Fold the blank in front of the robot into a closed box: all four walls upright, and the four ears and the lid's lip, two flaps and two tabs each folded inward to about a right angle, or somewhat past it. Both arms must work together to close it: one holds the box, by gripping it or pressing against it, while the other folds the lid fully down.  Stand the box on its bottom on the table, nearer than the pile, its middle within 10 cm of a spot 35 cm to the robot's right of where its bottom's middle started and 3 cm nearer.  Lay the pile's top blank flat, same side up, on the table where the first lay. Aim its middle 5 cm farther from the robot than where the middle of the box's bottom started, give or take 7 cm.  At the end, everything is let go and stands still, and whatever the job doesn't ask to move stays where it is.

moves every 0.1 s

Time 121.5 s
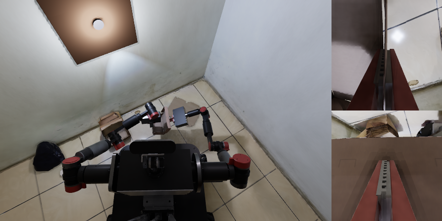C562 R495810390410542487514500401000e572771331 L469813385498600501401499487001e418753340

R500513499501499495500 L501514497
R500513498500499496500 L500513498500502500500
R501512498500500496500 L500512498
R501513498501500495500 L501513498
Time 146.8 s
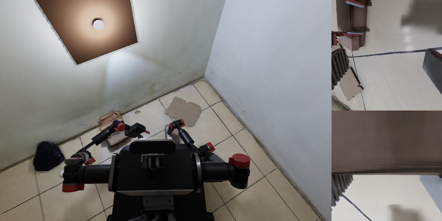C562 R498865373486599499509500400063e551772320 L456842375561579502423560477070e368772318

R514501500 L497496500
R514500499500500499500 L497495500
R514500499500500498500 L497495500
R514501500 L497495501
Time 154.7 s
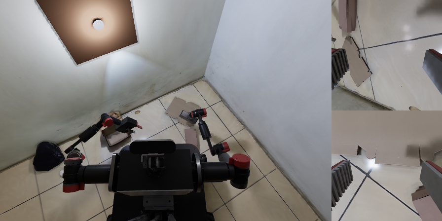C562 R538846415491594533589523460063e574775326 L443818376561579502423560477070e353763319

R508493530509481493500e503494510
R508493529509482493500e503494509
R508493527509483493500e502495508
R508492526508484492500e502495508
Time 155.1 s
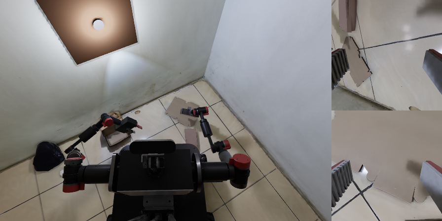C562 R541843428490590543598516489063e575772329 L443818376561579502423560477070e353763319

R508492524508486492500e502494508
R508492522508487493500e502496506
R508494519506488493500e502496506
R506494517505490494500e501495506
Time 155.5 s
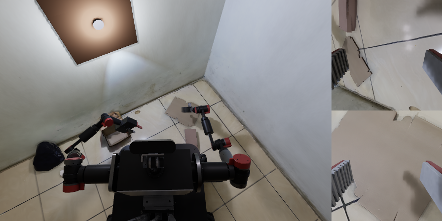C562 R544840437490586550599506510063e576770332 L443818376561579502423560477070e353763319

R505494514505492495500e501497504
R505495511504494496500e502498503
R503497508503495497500e501498503
R501498504501497498500e500499502
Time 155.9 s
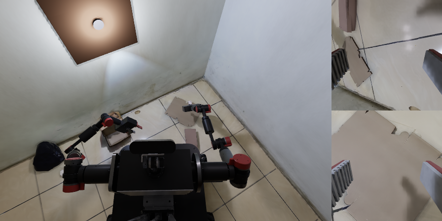C562 R545838441490583554598500519063e577769333 L443818376561579502423560477070e353763319

Re500499501
hold
hold
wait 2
R507515493e504506493
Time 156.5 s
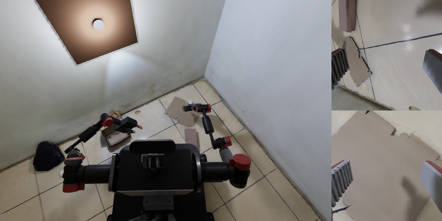C562 R546839442489583555598500520063e578770333 L443818376561579502423560477070e353763319

R523545476e513517477
R535564461e520524464
R531552466e516518470
R514523483e507508486
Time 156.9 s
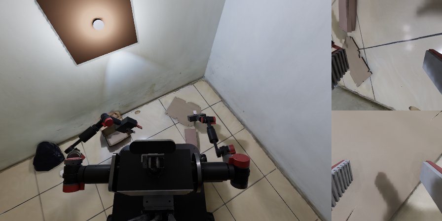C562 R558860429490584553598499520063e584777323 L443818376561579502423560477070e353763319

R503504497
hold
hold
hold
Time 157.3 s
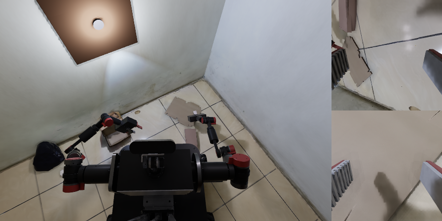C562 R559860429490584554598499520063e584777323 L443818376561579502423560477070e353763319

R500504500500500500460
R500507500500500500460
R500507500500500500460
R499507500501500500460
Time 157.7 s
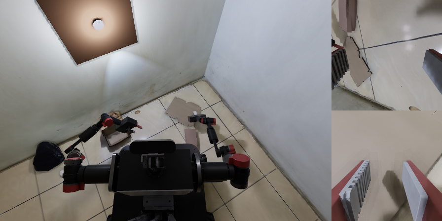C562 R559863429490583554598499519024e583776323 L443818376561579502423560477070e353763319

R499507500500500500470
R500506500500500500483
R500504500500500500495
R500505500
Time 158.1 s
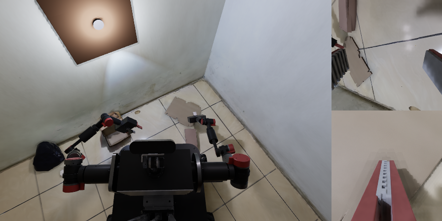C562 R559865429490584554598500519000e583776324 L443818376561579502423560477070e353763319

R500504501
R500503500
R500503500
R500503500
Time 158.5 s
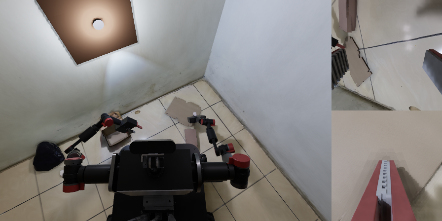C562 R559867429490584554598500519000e582776325 L443818376561579502423560477070e353763319

R500503500
R500503500
R500502500
hold
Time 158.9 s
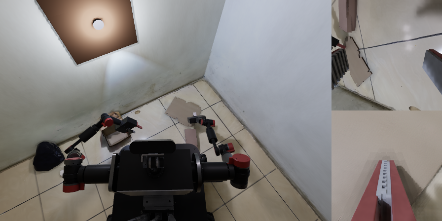C562 R559868429490584554598500519000e582775325 L443818376561579502423560477070e353763319

R500502500
R500503500
R500503500
R500503500
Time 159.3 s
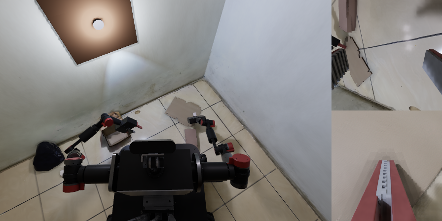C562 R559869429490584554598500519000e581775326 L443818376561579502423560477070e353763319

R500503500
R500502501
R500502500
hold
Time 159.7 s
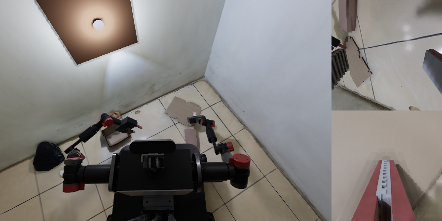C562 R559869430490583554598500519000e581774327 L443818376561579502423560477070e353763319

hold
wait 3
R500502500
hold
hold
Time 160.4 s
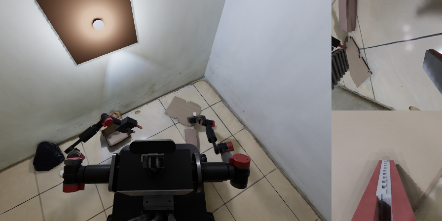C562 R559869430490583555598499519000e581774327 L443818376561579502423560477070e353763319

hold
hold
R494499497500493500500
R488498494500486500500
R492499496500491501500
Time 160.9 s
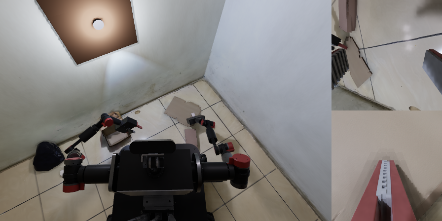C562 R555869428483583553595499531000e581775326 L443818376561579502423560477070e353763319

R493500496500491501500
R489500494500486500500
R493499496500491500500
R492499497500495500500
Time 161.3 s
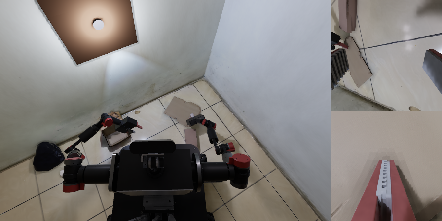C562 R552869426476583550589499545000e582775326 L443818376561579502423560477070e353763319

R489500495500495500500
R487500494500494501500
R487500493500494500500
R491500495500496500500
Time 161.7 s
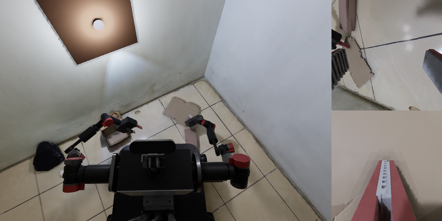C562 R548869424472583548585499552000e582775325 L443818376561579502423560477070e353763319

R492500496499498500500
R490500495498500499500
R490500495
R491500496499499499500
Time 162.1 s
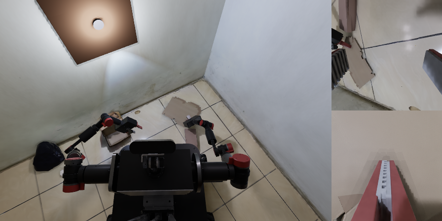C562 R544869422472584546585499553000e581776324 L443818376561579502423560477070e353763319

R492500496498500499500
R493499497498500499500
R495500498
R495500498
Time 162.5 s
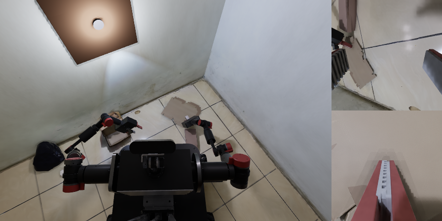C562 R541869420473586544585499553000e579776324 L443818376561579502423560477070e353763319

R494500498499500499500
R495500497
R496499498499500499500
R496500498
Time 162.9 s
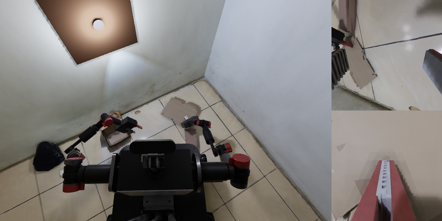C562 R539869419474587543585499553000e578776324 L443818376561579502423560477070e353763319

R496500498
R497500499499500500500
R497500499
R497500499
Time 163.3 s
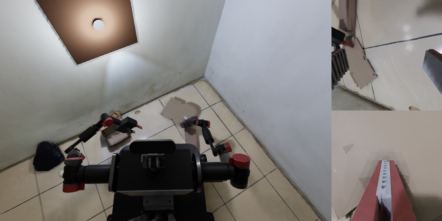C562 R538869418474587542585499553000e577776325 L443818376561579502423560477070e353763319

R497500499
R497499499499500500500
R497499499
R498500499
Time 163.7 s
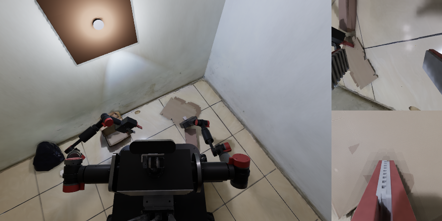C562 R537869418475587541585500553000e577776325 L443818376561579502423560477070e353763319

R498500499499500499500
R497500499
R497500499
R498500499
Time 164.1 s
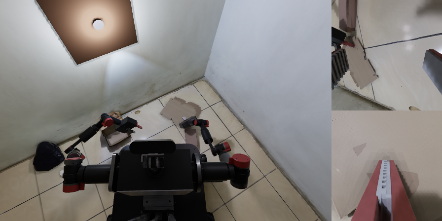C562 R536869417475588541585499553000e576775325 L443818376561579502423560477070e353763319

R498499499
hold
hold
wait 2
R500497500
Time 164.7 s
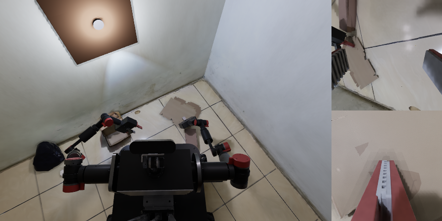C562 R535869417475588540585499553000e576776325 L443818376561579502423560477070e353763319

R500495500
R500497500
hold
hold
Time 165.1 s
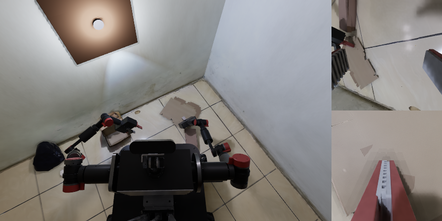C562 R535868416475588540585500553000e576776324 L443818376561579502423560477070e353763319

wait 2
R505499504500503500500
R510499508501506500500
R511499509503507501500
R511499508503507501500
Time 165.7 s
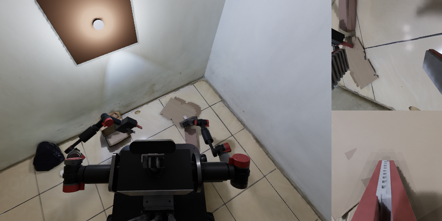C562 R538868419478587544589499546000e577776324 L443818376561579502423560477070e353763319

R507500505501504500500
R507500505501503500500
R509499507502505501500
R509499507502506501500
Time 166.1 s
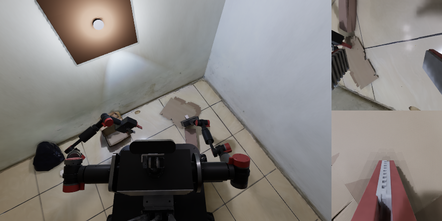C562 R541868421480586547592499540000e578776324 L443818376561579502423560477070e353763319

R509499507502505500500
R508500506501504500500
R505500503
R504499504501503501500
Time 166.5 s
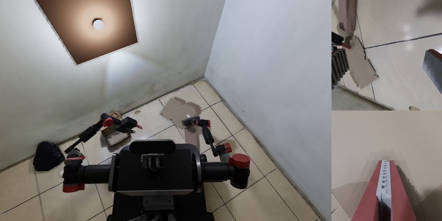C562 R544868423483585549594499535000e578776324 L443818376561579502423560477070e353763319

R505499505502504501500
R505500504501503500500
R505500503501502500500
R504500503501502500500
